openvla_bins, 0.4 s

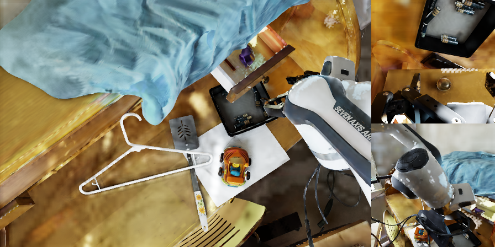R 237 -88 799, -36 -21 91, -77 62 -16, 81. Camera 968, 0 -23 -97

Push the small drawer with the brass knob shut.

105 103 144 142 117 132 255
